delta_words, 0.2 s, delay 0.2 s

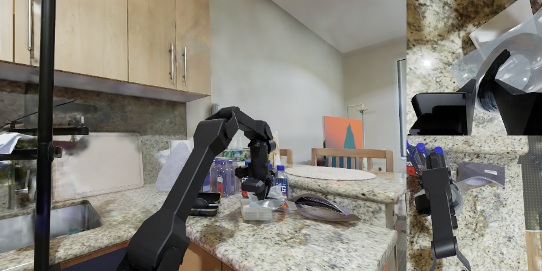R 201 210 682, 8 99 11, 60 -14 79, 18. Camera 294, 0 -2 100, 100 2 0

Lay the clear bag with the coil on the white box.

R left 30 down 4 away 41 ccw 6 close 18
